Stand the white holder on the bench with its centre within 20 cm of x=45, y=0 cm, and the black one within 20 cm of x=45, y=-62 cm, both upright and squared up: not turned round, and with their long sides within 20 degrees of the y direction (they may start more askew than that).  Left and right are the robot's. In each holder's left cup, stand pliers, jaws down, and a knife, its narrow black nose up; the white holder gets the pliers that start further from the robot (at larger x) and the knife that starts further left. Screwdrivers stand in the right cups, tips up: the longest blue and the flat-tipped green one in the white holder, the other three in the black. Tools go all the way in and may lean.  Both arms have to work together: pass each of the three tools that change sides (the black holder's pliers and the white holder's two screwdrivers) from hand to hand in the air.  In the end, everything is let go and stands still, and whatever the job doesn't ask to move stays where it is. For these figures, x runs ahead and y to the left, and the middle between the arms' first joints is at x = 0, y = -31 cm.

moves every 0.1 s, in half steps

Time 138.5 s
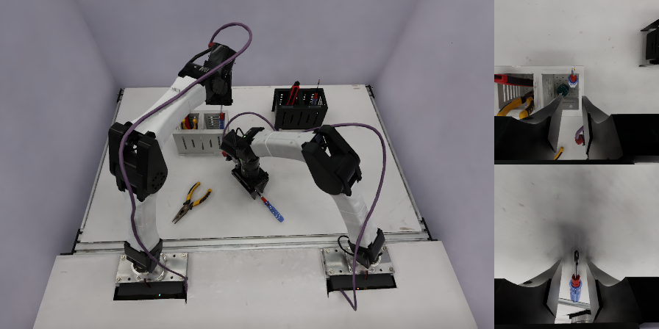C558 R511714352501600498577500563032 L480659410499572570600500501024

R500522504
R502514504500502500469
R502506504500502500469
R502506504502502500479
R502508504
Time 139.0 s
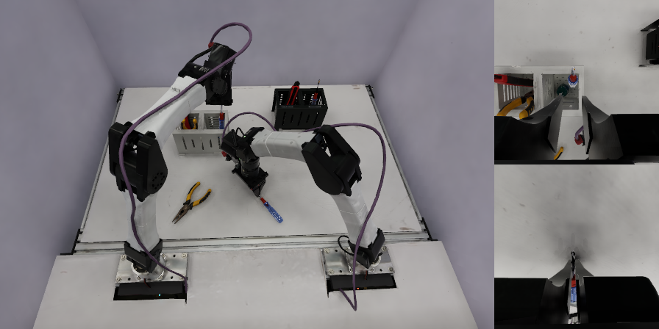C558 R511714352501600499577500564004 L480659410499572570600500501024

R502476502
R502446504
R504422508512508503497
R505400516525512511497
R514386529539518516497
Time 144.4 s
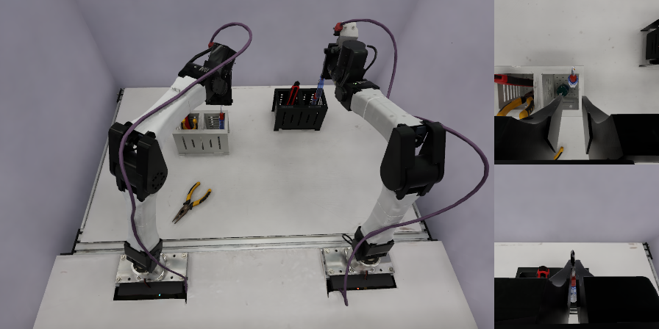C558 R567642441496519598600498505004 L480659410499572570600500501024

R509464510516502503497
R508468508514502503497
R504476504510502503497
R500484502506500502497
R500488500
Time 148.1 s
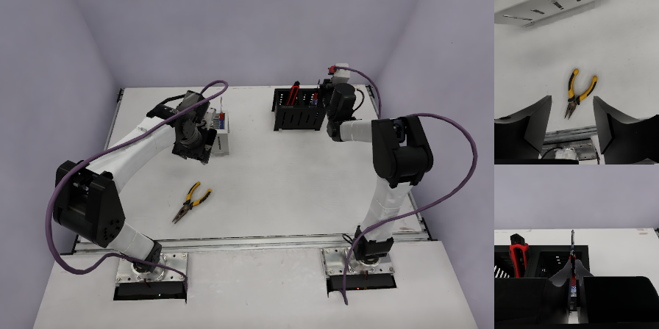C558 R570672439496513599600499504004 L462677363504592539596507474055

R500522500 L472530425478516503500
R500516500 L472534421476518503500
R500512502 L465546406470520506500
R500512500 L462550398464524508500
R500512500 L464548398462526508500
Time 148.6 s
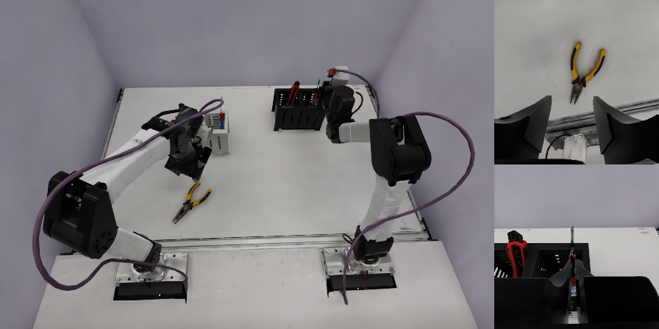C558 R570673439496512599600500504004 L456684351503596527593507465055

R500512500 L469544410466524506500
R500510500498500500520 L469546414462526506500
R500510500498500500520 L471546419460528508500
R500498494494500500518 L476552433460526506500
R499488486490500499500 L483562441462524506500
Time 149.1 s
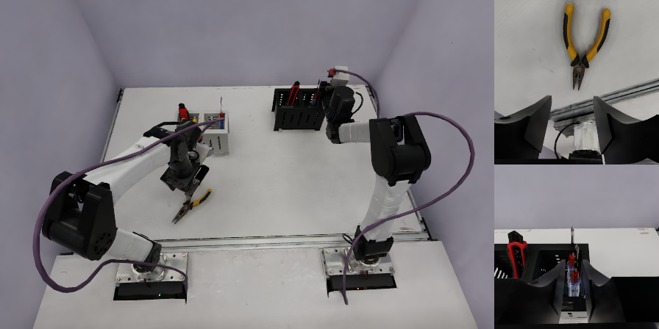C558 R570673439496512599600500504023 L452691341501599511588505452055

R500464472482498499500 L487560453468518506500
R500436458474496499500 L490552463476512503500
R500426462480496499500 L497532476486508499500
R494424460484484501500 L499522482490506497500
R490444459484474501500 L499516482490504499500
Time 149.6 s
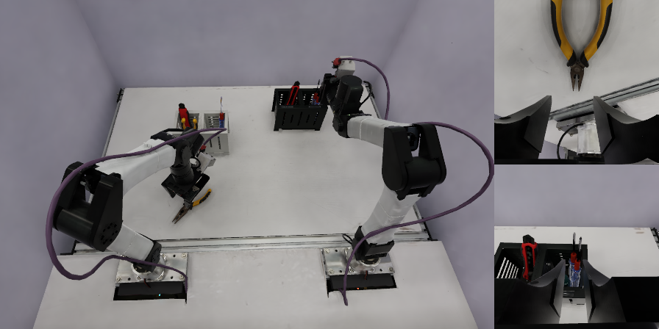C558 R570663433493518598600499507023 L451697338499600504585503447055

R479476445482460499505 L499514478488502499500
R468480436486450499505 L497514476486502499500
R450476423492442498514 L497514476486502499500
R437482407492438498511 L497514476486502499500
R444494423492450498508 L497512476486502499500
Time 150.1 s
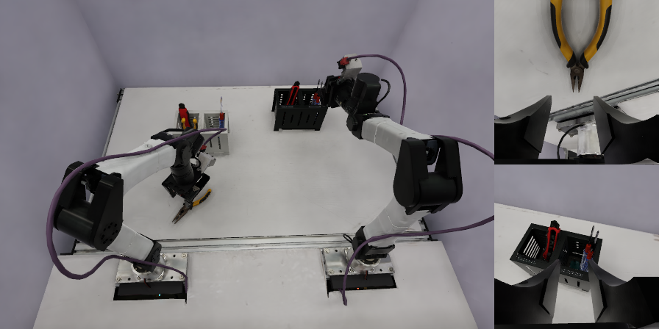C558 R567658425470522593595500530037 L451697339499600504585503447055

R442494421492454498513 L497512476488502499500
R443494417492456500513 L497512476488502499500
R445498415492458500510 L497512476488502499500
R443490409494458500513 L497512476486502499500
R439486407494458500512 L497512476486502499500
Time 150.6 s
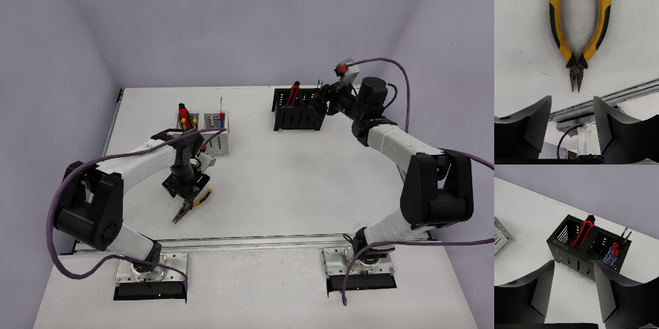C558 R557654411447521582584500555057 L451698338499600504585502447055

R435492403494456498509 L495510476488502501500
R432494402492456498513 L495508478488502501500
R428496398492456498513 L495508478490502501500
R428500396490456499510 L495508480490502501500
R447506419490466499500 L495508480490502501500
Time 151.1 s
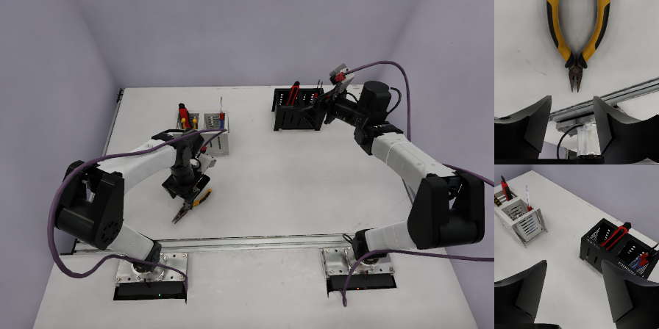C558 R548650398431519570571499571073 L451698338500600503584502446055

R447506419490466499511 L495506482490502501500
R447508417488466499511 L495506482490500501500
R439508403488460499509 L495506480490500501500
R432502396490456499506 L495506480490500501500
R434500395490454499505 L495506482490500501500
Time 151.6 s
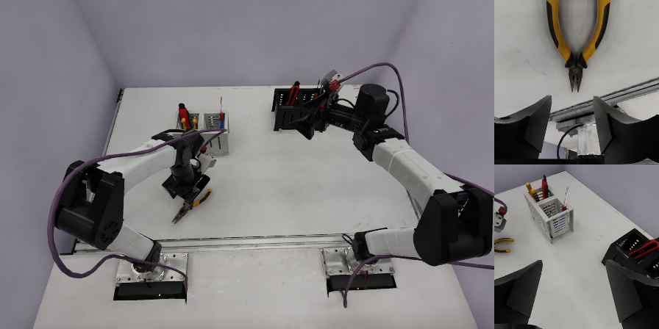C558 R537646385417518552553498585087 L451698338499600503584502446055

R438504401488456497500 L495506480490500501500
R438508401488454497500 L495506482490500501500
R443506405488454497500 L495506480490500501500
R449500417490458499500 L495506482490500501500
R456494424492458498500 L495506480490500501500
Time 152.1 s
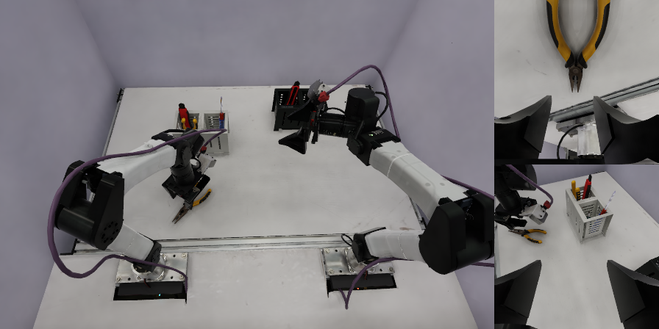C558 R527647371407520530531500595088 L451698338499600503584502446055

R460488436494460498500 L495506482490500501500
R465484442496462498500 L495506482490500501500
R467492450494466498500 L495506480490500501500
R473504455492468498500 L495506482490500501500
R476508461490470497500 L495506482490500501500
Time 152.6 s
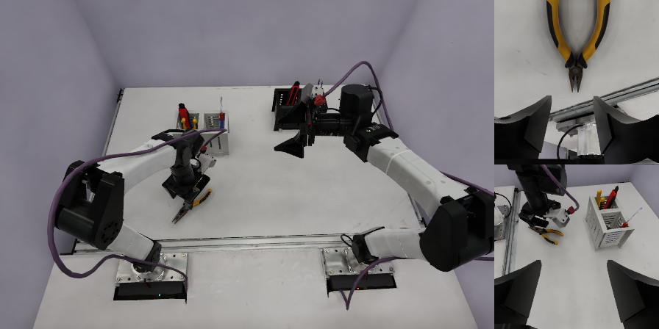C558 R522645364403519513513497599088 L451698338499600503584502446055

R478506463490472497500 L495506482490500501500
R478500465490472497500 L495506480490500501500
R482502465490474499500 L495506482490500501500
R484502467490474499500 L495506482490500501500
R486506469490474499500 L495506482490500501500
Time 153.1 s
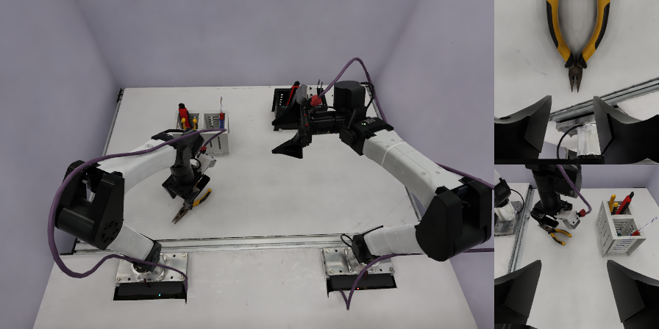C558 R519644362402519502501496600088 L451698338500600502584502447055

R488504471488480497500 L495506482490502501500
R492502472488484497500 L495506482492502500500
R495502474488488497500 L495504482492502500500
R497502476488490499500 L497504484494500500500
R495502478488492499500 L497502488
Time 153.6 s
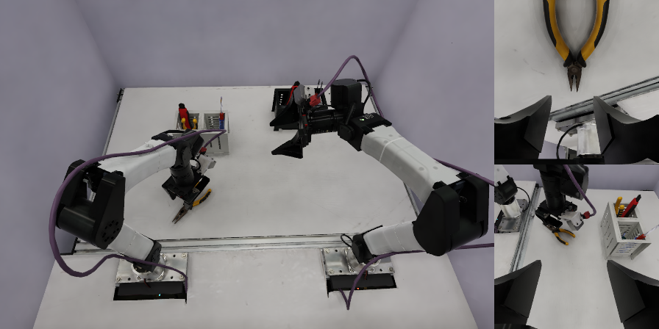C558 R518644361402519497496496600088 L451699337500600501584501446055

R495502478488492499500 L497502488
R495502478488492497500 L497500488
R495502478488492497500 L497500488
R497502480488492497500 L497500488
R495502480488494499500 L497500488
R495502480488494499500 L497500488
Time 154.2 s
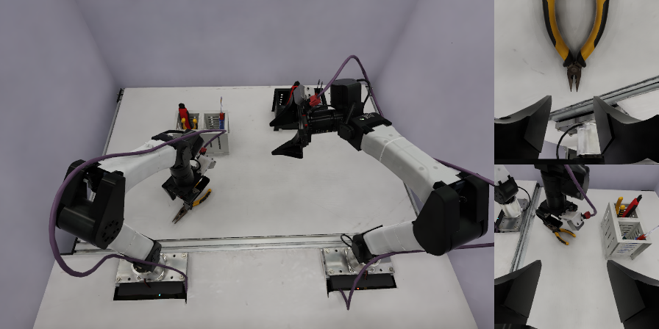C558 R518644361402519497496496600088 L451699337500600501584500446055

R495502480488494499500 L497500490
R495502480488494499500 L498500494
R497502480488494499500
R497502480488494499500
R495502480488494499500
R495502480488494499500
R495502480488494499500
R495502480488494499500
R497502480488494499500
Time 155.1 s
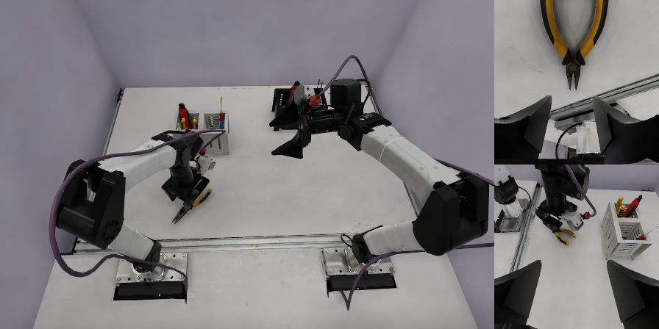C558 R518644361402519496495496600088 L451699336500600499584500446055

R497502482488494499500
R499502486490496499500
R499502488492496498500
R499502490492498498500
R499502490492498498500
R500502492492498498500 L500522498500504500500
R500502492492498498500 L498542496
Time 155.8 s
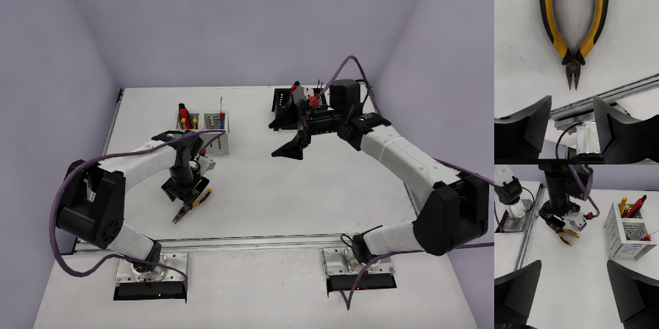C558 R518645360402519494494497600088 L450700335500600498584499446055

R500502492492498498500 L496566494500506500493
R500502492492498498500 L500576502502506500493
R500502492492498498500 L505568514506504498494
R500500492494498498500 L507554522508504498500
R498500494 L509542526510502497500
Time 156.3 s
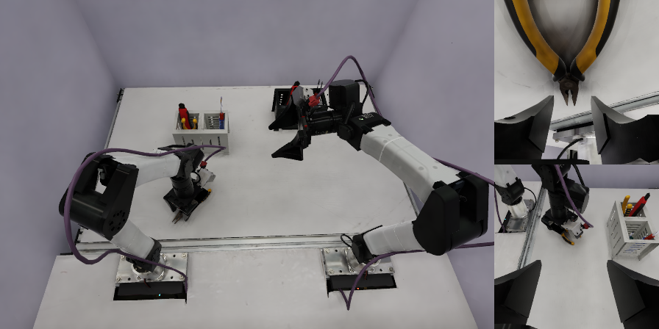C558 R518645359402520494493500600088 L449710332498600495583498444049

R498498496 L509540524510502497500
L507538518506500498500
L505538514
L505524512
L505514514
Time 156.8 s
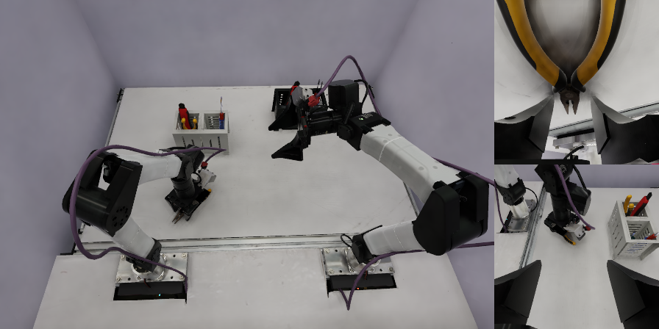C558 R518645359402520493493501600088 L449713333499600496583498444049

L505510512506500500460
L505506512506500500460
L501506514506500502463
L497506518508502504481
L497506518508502504481
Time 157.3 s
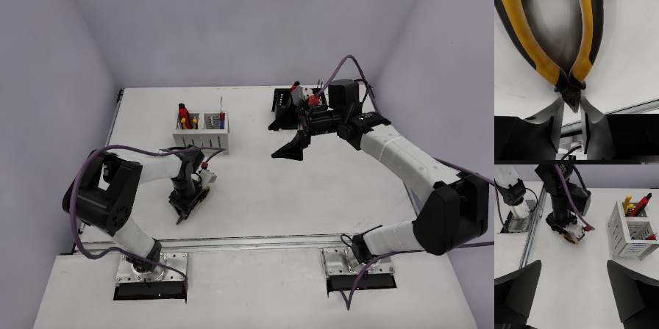C558 R517645359402520493493501600088 L451713332502600494583495444021

L497506518508502504481
L497492518508502504490
L497478516508502504490
L499452518512506497490
L501426518516508493490
L513410523523516479490
L524406527526520468490
L537414526526526459490
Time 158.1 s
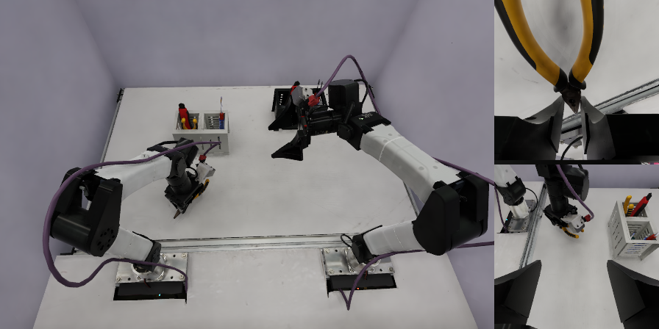C558 R517645359402520493493501600088 L450703334509600504579496439021

L552420527526530455490
L568418532525532451490
L580414540529534448490
L593408547529534446490
L599406551531534446490
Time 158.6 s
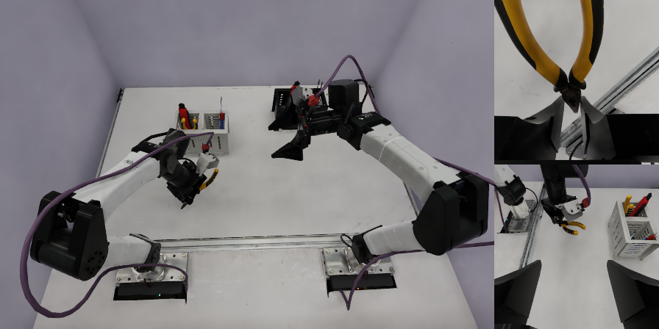C558 R517645359402520493493501600088 L459692338533594512566486426021

L607402554533532444490
L615400556535534442490
L621396559539534440490
L630392561541536438490
L603410550535528450490
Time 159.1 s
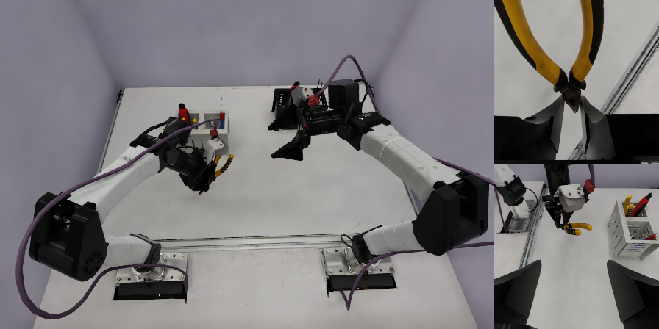C558 R517645359402520493493501600088 L473682345557580517551481416020

L603414550533528450490
L603416548533530450490
L593422545530528454490
L599420547533530450490
L599418545535530450490
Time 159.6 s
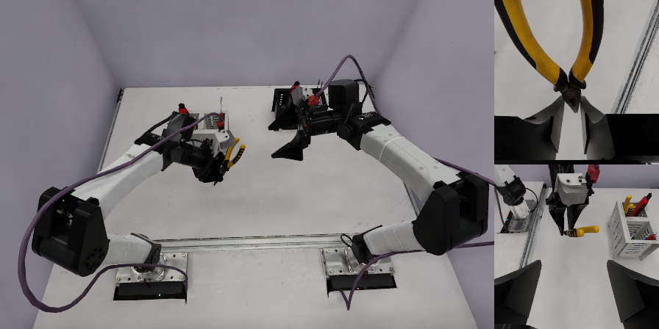C558 R517645359402520493493501600088 L484677351573566517538482409020

L590422539532528454490
L588428533532530454490
L580436526528528454490
L575438524528526456490
L565446514524524461490
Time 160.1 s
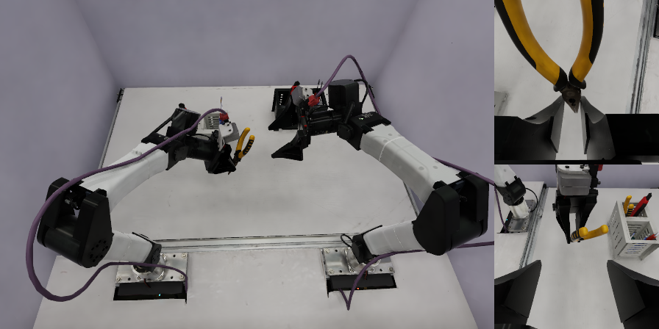C558 R517645359402520493493501600088 L494672356585550517526488404020

L558452507522524465490
L552458505520522465490
L550460503518522467490
L550460501518522467490
L546458501516522471490
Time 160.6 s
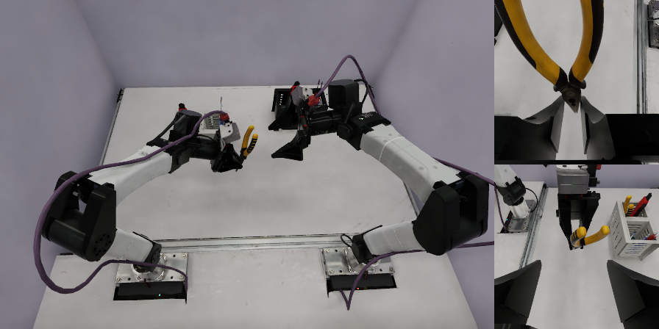C558 R517645359402520493493501600088 L499671358591539514518492402020

L544458498516522471490
L542460496516522471490
L536464494515518475490
L530466492511516479490
L526464493509514483490
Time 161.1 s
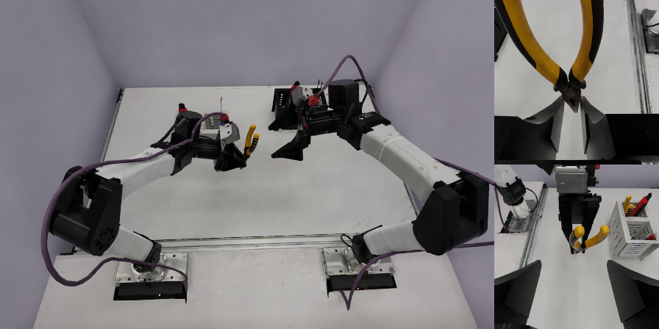C558 R517645359402520493493501600088 L501670359594532511514495401020

L524464493509512485490
L522468491507512488490
L522470491507512488490
L522472491505512488490
L522472491505512488490
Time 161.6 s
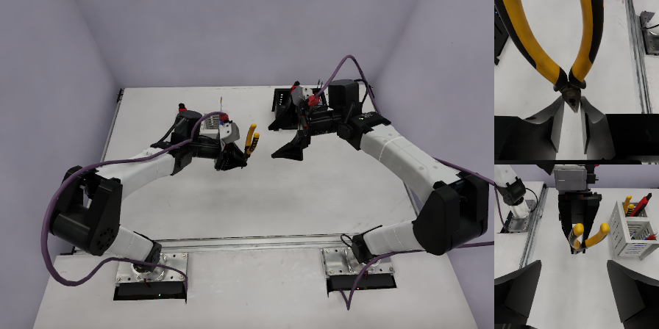C558 R517645359402520493493501600088 L502669359595530511513496401020

L520472491505510490490
L520472491505510490490
L520472491505510490490
L520472491505510490490
L520472491505510490490
L520472491505510490490
L518474493505510490490
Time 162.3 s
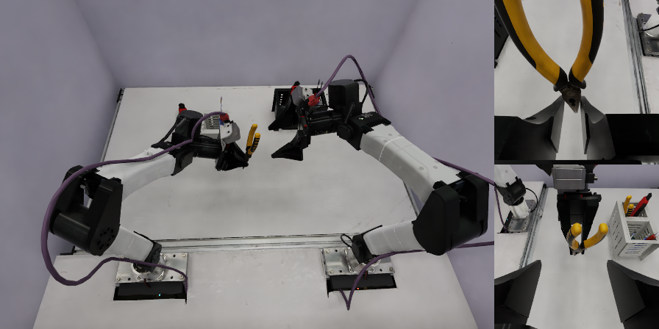C558 R517645359402520493493501600088 L503668358595528509510496401020

L512478495506506492490
L506484500506504494490
L504490502
L502492500
L502496500
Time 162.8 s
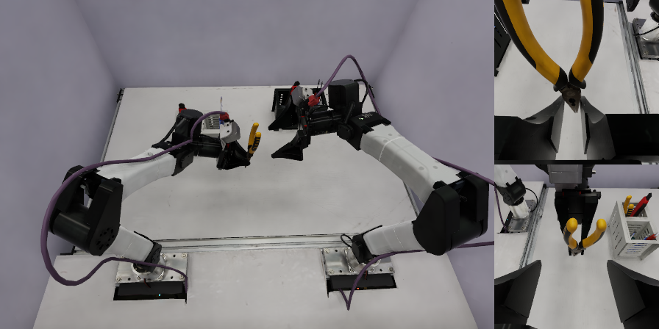C558 R517645359402520493493501600088 L504666358596525507508498400020

hold
hold
hold
hold
R494500502498498500500
R488498505496496500500
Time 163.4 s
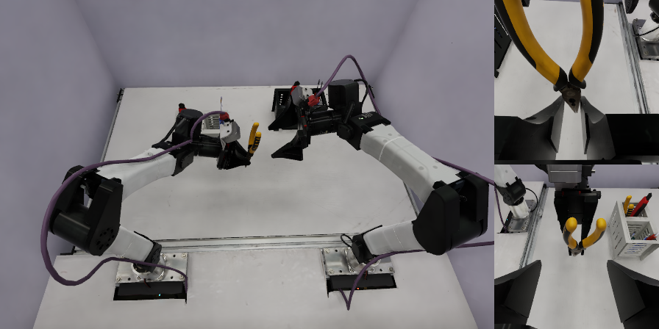C558 R517645359402520493493501600088 L504666358597525507508498400020

R472496510492492498500
R461496512490488499500
R468496506490490499500
R470500502490492499500
R474502497490494499500
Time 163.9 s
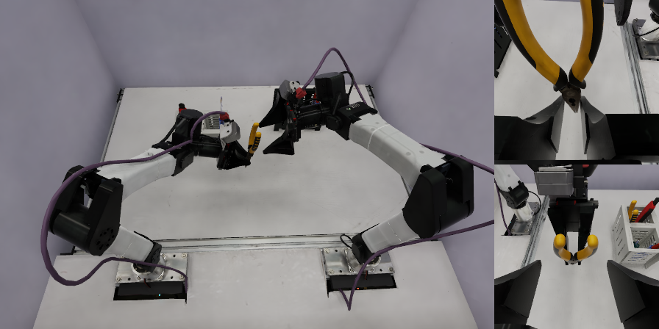C558 R511644361403520486487505599088 L504666358597525507508498400020

R470498498492494500500
R476500499494496500500
R482500499
R484496503
R480494505
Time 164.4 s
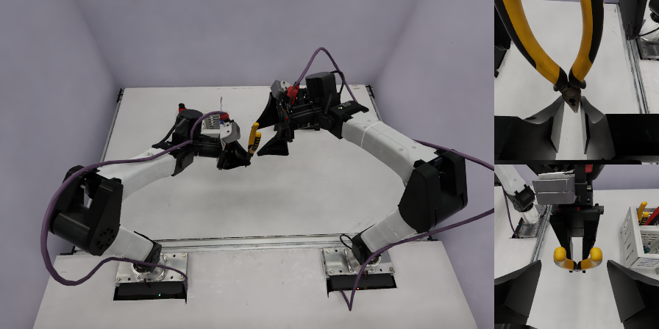C558 R507645360404520482484510598088 L504666358597525507508498400020

R478498505
R484500509
R487502513504504500500
R487504513504504500500
R489504513504504500500
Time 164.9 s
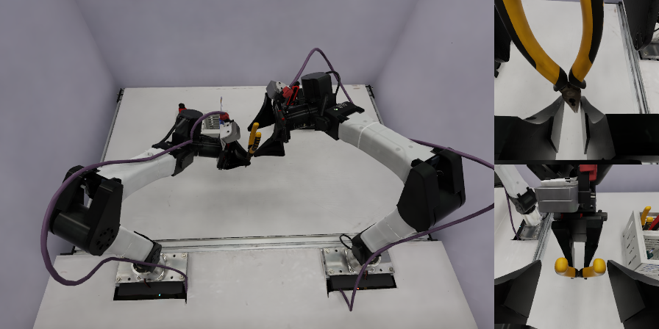C558 R504645359404519480482511598088 L504666358597525507508498400020

R491502513506506500500
R497498514506506502460
R499498514508506502460
R499498514506506500460
R498500506504502500460 L496500508
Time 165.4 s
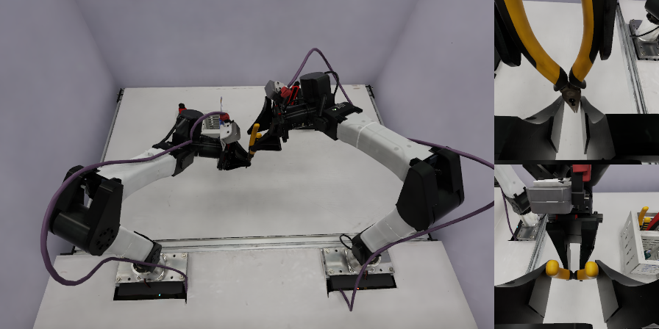C558 R503645360404519482483510598056 L505666357597524506506498400020

R498500506504502500460 L496500508
R498500506504502500460 L496500508
R498498506 L496502508
R498498506 L496500508
R498498506 L496500506
R498498506 L498500506
R498498506 L498500506
R498498506 L498500506
R498500506 L496500508
R498500506 L496500508
R500498504 L496500506
R500498504 L498500506
R500500504 L498500506
R500500504 L498500506
R500498504 L498500506
R500500504 L498500506
R500500504 L498500506
R500500504 L498500506
R500500504 L498500506
R500498504 L498500504
R500498504
R500498504
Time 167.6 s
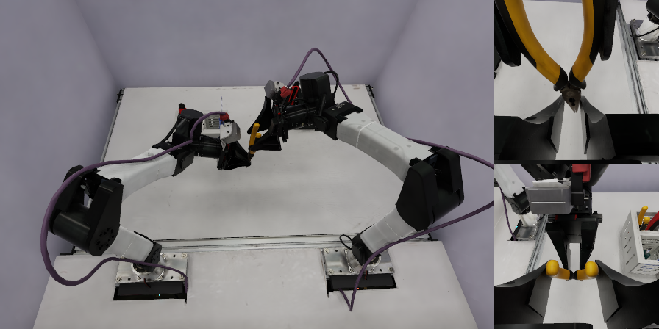C558 R503645360404520482484509598055 L505666357597524506507498400020

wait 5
R500500502 L502498500
R498502504 L502494500
L502494500500500500530
L502494500500500500530
L502494500500500500528
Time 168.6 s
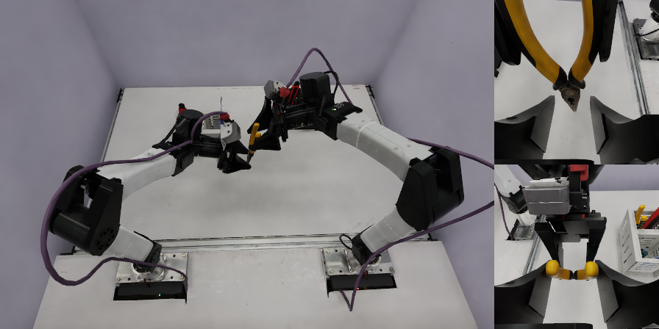C558 R503646361404521484485508599055 L504666358596525508509498400048

L502494498
L502494498
R500498496 L502492496
R500498494 L502492496
R500498494 L502492496
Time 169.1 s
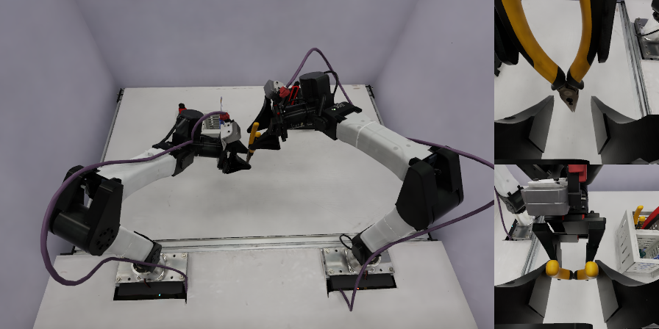C558 R503646361403521484485508599055 L504666358596526508509499400049

R500500494 L502492496
R502500494 L490490495
R502500494 L478488493
R502500494 L453484491496500500500
R502500494 L433478488498498500500
